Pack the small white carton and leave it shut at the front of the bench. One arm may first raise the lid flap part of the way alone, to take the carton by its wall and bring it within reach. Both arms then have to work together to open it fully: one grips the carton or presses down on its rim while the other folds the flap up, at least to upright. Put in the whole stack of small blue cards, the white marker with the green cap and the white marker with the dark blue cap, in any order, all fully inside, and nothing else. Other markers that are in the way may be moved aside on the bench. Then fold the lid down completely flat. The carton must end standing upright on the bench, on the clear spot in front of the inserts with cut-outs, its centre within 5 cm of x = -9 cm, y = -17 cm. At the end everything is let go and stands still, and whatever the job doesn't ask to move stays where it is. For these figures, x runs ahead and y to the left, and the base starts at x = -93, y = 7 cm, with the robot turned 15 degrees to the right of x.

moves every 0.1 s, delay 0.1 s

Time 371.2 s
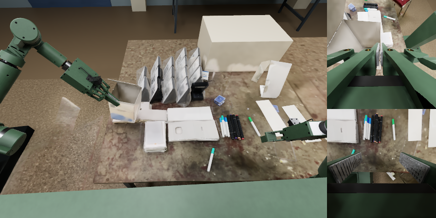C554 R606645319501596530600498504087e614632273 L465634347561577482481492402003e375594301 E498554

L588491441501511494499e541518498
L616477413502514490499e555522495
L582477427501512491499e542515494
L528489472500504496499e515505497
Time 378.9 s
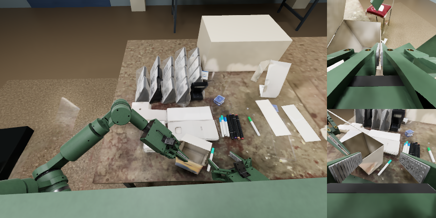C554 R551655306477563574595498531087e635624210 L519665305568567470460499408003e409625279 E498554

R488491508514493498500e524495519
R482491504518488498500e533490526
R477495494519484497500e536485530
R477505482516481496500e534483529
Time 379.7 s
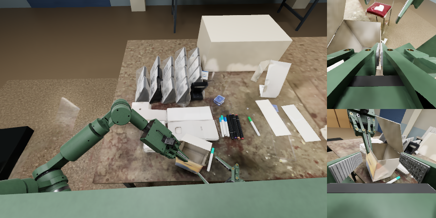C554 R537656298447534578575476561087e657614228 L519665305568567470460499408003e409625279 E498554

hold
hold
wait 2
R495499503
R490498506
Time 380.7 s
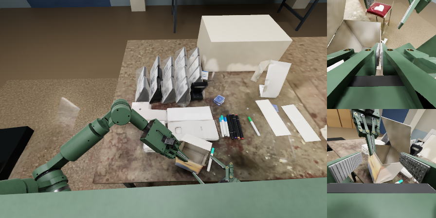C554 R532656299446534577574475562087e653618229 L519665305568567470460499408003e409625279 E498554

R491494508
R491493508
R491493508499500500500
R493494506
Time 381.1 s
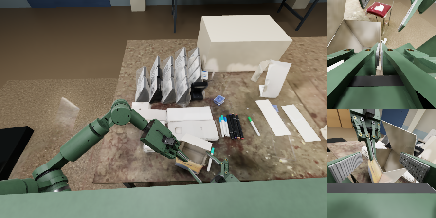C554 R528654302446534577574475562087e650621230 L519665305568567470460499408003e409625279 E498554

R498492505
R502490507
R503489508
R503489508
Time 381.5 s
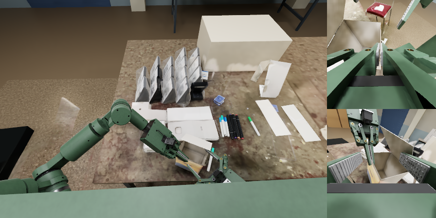C554 R527650305446534577574475563087e649622231 L519665305568567470460499408003e409625279 E498554

R502490507
R503491508
R504491510
R505491510
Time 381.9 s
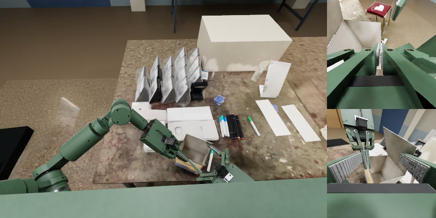C554 R529646309446534577574475563087e649621232 L519665305568567470460499408003e409625279 E498554

R505491510
R504493508
R504494509
R505495512
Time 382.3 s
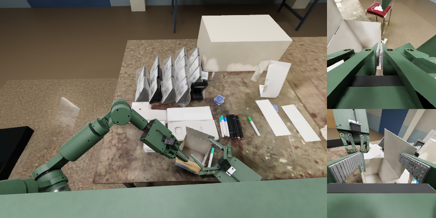C554 R531643313446534577574476563087e651620234 L519665305568567470460499408003e409625279 E498554

R505495512
R505495512
R505495510
R505493509
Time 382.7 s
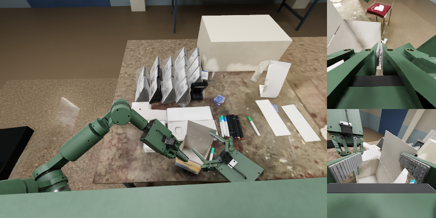C554 R532641318446534577574476563087e652619237 L519665305568567470460499408003e409625279 E498554

R505491509
R505490509
R505491510
R503494506
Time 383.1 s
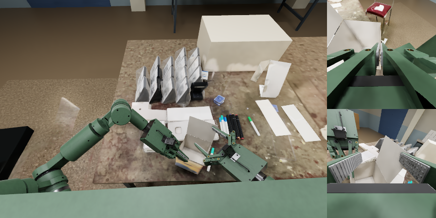C554 R535638322446534577574476563087e654618239 L519665305568567470460499408003e409625279 E498554

R502491502
R502488500
R502486500e498501495
R501486500e497502495
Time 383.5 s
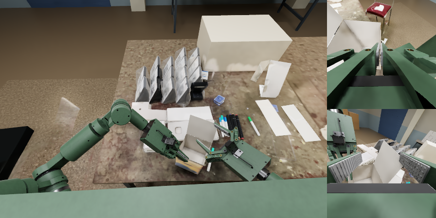C554 R536633323446534577574475563087e654618240 L519665305568567470460499408003e409625279 E498554

R501489500
R501494500
R500498500
hold
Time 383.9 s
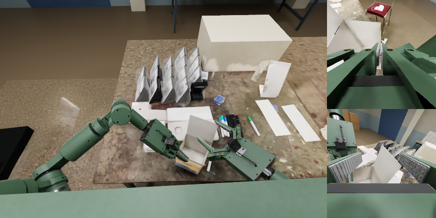C554 R536630323446534577574475563087e653619240 L519665305568567470460499408003e409625279 E498554

hold
R504495515500504502500e494505507
R514483551499514508500e477518525
R522469580497523515500e458528545
R520459583495525520500e447526557
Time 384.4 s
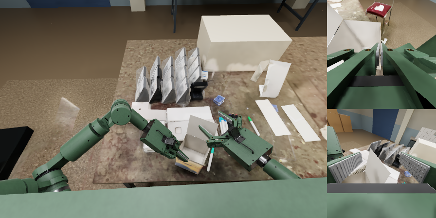C554 R541626338456532584585483551087e647623247 L519665306568567470460499408003e409625279 E498554

R512458568494521521500e447516558
R503471539496512515500e464506539
R499486514499504506500e486501515
R500497502
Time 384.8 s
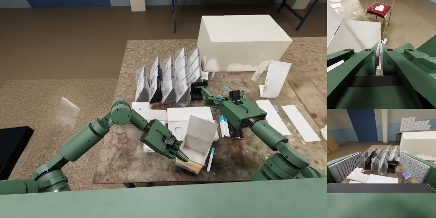C554 R544613361471530591596508528087e629630265 L519665306568567470461499408003e409625279 E498554

hold
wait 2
R500502502e500499502
R501509508498501499500e497499504
R502519516496503498500e492500509
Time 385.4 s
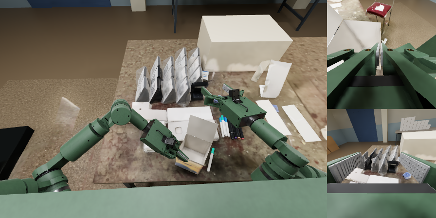C554 R544614363471531591596509527087e628630266 L519665306568567470460499408003e409625279 E498554

R504526523495505498500e490499512
R507534529493507498500e488498515
R510540533491509498500e485497518
R514542536491510498500e483496520
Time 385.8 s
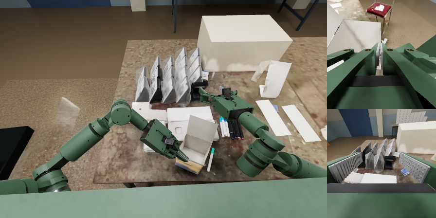C554 R547627374481541589598507518087e624629272 L519665306568567470460499408003e409625279 E498554

R517544537490511498500e482495521
R521547536488513498500e480494523
R524545533488514499500e479492523
R527545531488515500500e480491522
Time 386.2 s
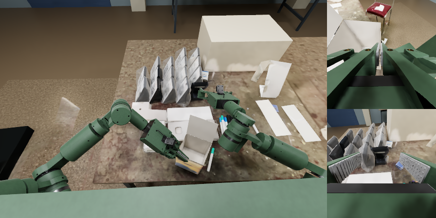C554 R555648389498556583600505498087e615627281 L519665306568567470460499408003e409625279 E498554

R527542525488515501500e480490521
R528540520488516501500e480488521
R527536514489515502500e481488519
R525532508489514502500e482488517
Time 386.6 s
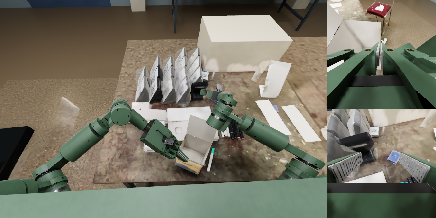C554 R567667400516571569596504474087e606622290 L519665306568567470461499408003e409625279 E498554

R522527503490514502500e483487516
R518522501492513502500e484488514
R515519499493511502500e486489511
R511514497494509502500e489491509
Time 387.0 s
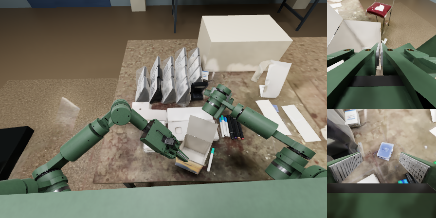C554 R576679401526580553589501454087e599618296 L519665306568567470461499408003e409625279 E498554

R508510497495506501500e492493507
R504505498497503500500e496496504
Re499498501
hold
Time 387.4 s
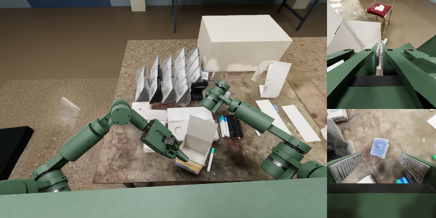C554 R579683400530584546585499448087e596615299 L519665306568567470461499408003e409625279 E498554

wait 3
R502504503500501500483 L500500500499500500525
R503509507500501500483 L500500500499500500525
R503508506500500500488 L500499500500500500521
R502505504 L497496502
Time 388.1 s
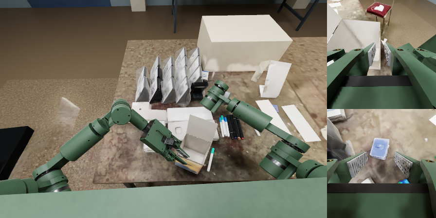C554 R580686402530584546585499447066e595614299 L519665305568567470461498408025e409625279 E498554

R502504503500500500505 L494494503
R502504503 L494493503
R501504503 L495494503
R501503503 L495494503
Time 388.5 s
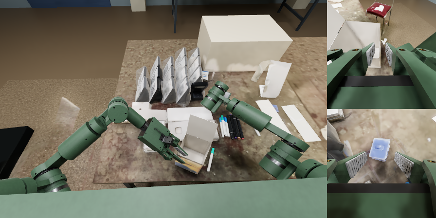C554 R581688404530584546585499447068e594614300 L517663306568567470460498408027e408624280 E498554

R501503503 L495494502
R501502502 L497496502
R501502501 L497497502
R501502501 L497496502
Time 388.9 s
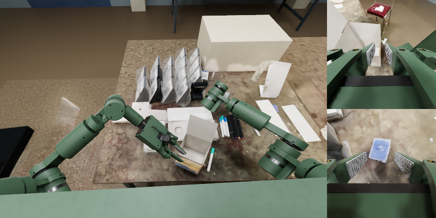C554 R581689405530584546585499447068e593613300 L515661307568567470461498408027e407624280 E498554

R501501502 L497496502
R500501502 L497496501
R500501501 L497497501
R501501501 L498497501
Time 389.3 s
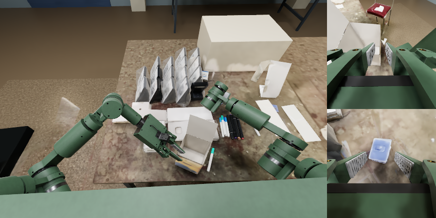C554 R582690405530584546585499447068e593613300 L514660308568567470461498408027e406624281 E498554

R501501501 L498497501
R500501501 L498498501
R500501501 L499498501
R500501501 L499497501
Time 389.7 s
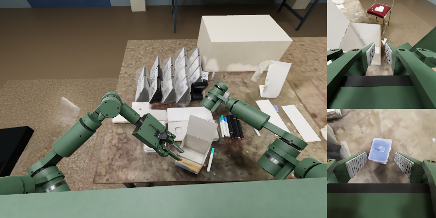C554 R582691406530584546585499447068e593613300 L513659308568567470461498408027e406624281 E498554

R500501501500501500500 L498497501
L498498501
R500500501 L499498501
R501501501 L499498501
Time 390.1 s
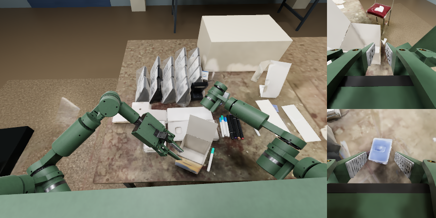C554 R582691406530584546584499446068e592612301 L512658308568567470460498408027e405623281 E498554

L498498501
R500501501 L498498501
L499497501
R501500501 L499497501
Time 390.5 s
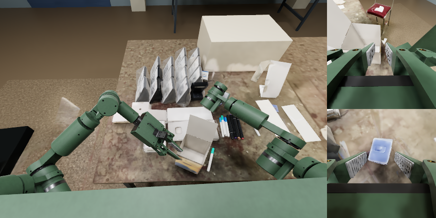C554 R582692406530584546584499446068e591612301 L511658309568567470460498408027e405623282 E498554

hold
hold
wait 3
R500500500501500500495
R500500500501500500495
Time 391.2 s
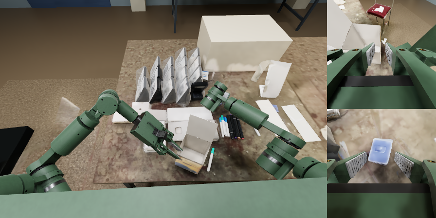C554 R582692407530583546584500446068e591612301 L511657309568567470461498408027e405623282 E498554

R500500499500500500489
R500500500500500500489
R500500500500500500489
R500499500500500500489
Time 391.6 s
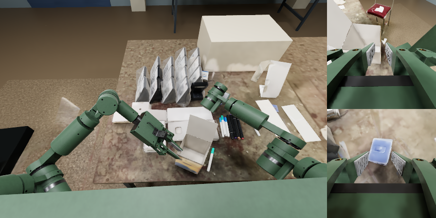C554 R582692407530583546584499446052e592612301 L511657309568567470461498408027e405623282 E498554

R500499500500500500489
R500500500500500500489
R500500500500500500489
R500500500500500500495
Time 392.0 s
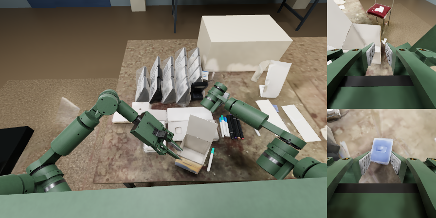C554 R582692407530583546584500446045e592612301 L511657309568567470461498408027e405623282 E498554

R500500500500500500495
R500496500500500500495 L496496502
R500493500500500500505 L492492503
R500492500 L491490504
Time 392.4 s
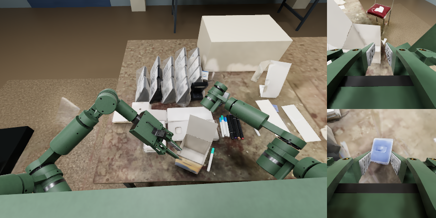C554 R582691407530583546584499446044e592612301 L510656309568567469461498408027e404623282 E498554

R500491500 L491490505
R500491501 L490490505
R500492501 L491491504
R500492500 L492491504
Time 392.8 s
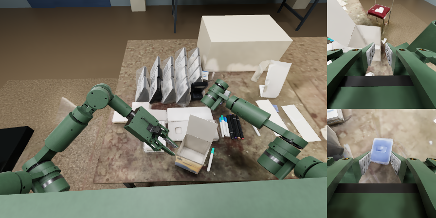C554 R582687406530583546584499446045e593612301 L505652311568567469461498408027e402621284 E498554

R500492500 L491491504
R500492501 L491491505
R500492501 L491491505
R500491500 L491490504
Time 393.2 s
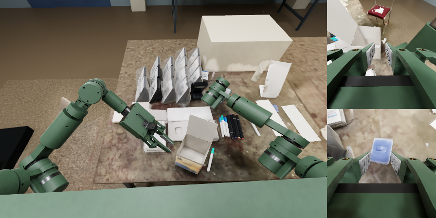C554 R582684406530583546584499446045e594611302 L501648313568567469461498408027e400620286 E498554

R500492500 L491490504
R500496501 L496495502
L500499501
hold
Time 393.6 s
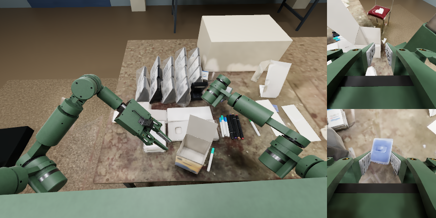C554 R582682406530583546584499446045e595611302 L499646314568567470461498408027e398619287 E498554

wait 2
R497495498499499502500e503499501
R491482492496498505500e508496504
R483466484492496508500e512491508
R476450478490491511500e516487510
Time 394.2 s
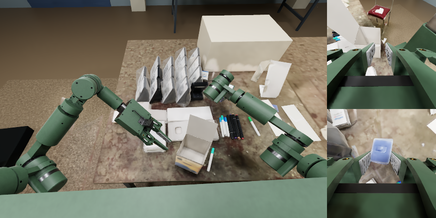C554 R579677403525587542586501448045e597610303 L499646314568567470461498408027e398619287 E498554

R474439472491486512500e519487510
R477433468493483511500e519486509
R483436468495482509500e516486509
R491448472497484506500e513489507
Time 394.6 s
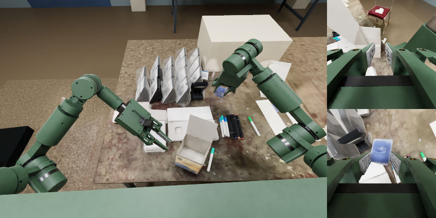C554 R569651389502595532594509468044e604605307 L499646314568567470461498408027e398619287 E498554

R496468483499489503500e508493504
R499487495500496501500e503497502
R500497500
hold
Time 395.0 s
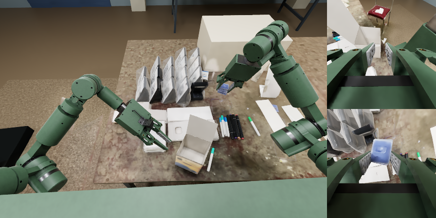C554 R568639383494595529597512480044e607602309 L499646314568567470461498408027e398619287 E498554

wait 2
R487495494500498501500e496499501
R454483475499494504500e485495504
R421468450497488507500e472490507
R408459426496483506500e462486508
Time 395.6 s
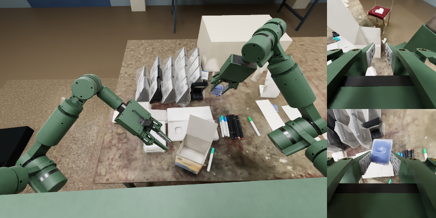C554 R554634374488596527598517486044e602600310 L499646314568567470461498408027e398619287 E498554

R414458409497479503500e458483507
R433462405499478500500e457483504
R457471412501480497500e460483501
R477480432503483495500e469486499
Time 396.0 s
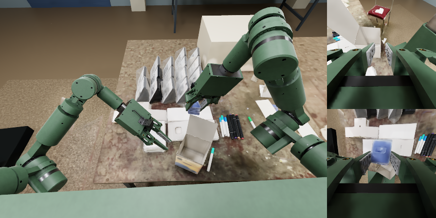C554 R523618335479596517597519515044e586594312 L499646314568567470461498408027e398619287 E498554

R490489461503490497500e481491499
R496495487501497499500e494497499
R499499498
hold
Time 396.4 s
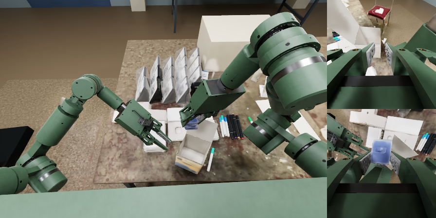C554 R519613320481597517595514527044e578591312 L499646314568567470461498408027e398619287 E498554

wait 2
R505519500497500497500e506510497
R517564496490501489500e518530489
R530597487485502484500e526543481
R528581484487501486500e521535482
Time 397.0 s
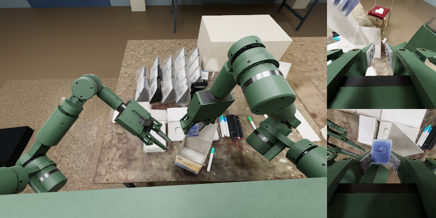C554 R524632319491599508596506526044e582597309 L499646314568567470461498408027e398619287 E498554

R514535491494500494500e508514492
R503505498
hold
hold
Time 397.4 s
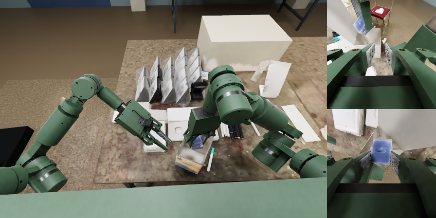C554 R529646316500600500597500525043e587605305 L499646314568567470461498408027e398619287 E498554

hold
R500506500
R500512500501501499500
R501513499
R501513499
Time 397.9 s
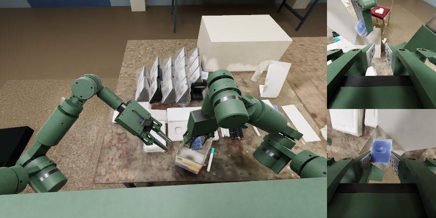C554 R529650316501600501597499524043e587607304 L499646314568567470461498408027e398619287 E498554

R501510500e499510491
R500510500e498511491
R499513498
R501514499
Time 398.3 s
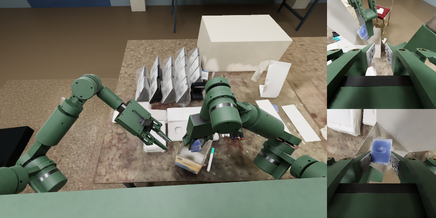C554 R529655316500600501597499524043e588610302 L499646314568567470461498408027e398619287 E498554

R501511500
R500510500
R500512500
R501513500
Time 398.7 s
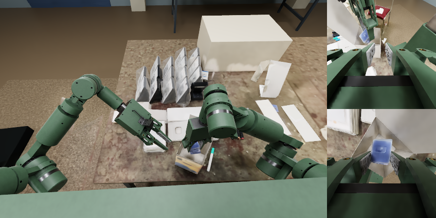C554 R529660316500600501597499524043e590612300 L499646314568567470461498408027e398619287 E498554

R501511500
R501511499
R500512499
R500513500500500500505
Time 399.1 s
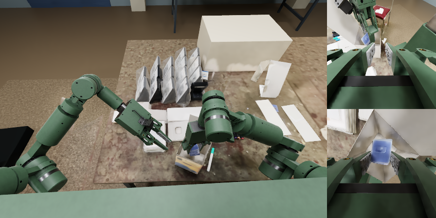C554 R529666316500600501597499524043e592615298 L499646314568567470461498408027e398619287 E498554

R501511500
R501511500
R500512500
R501512499
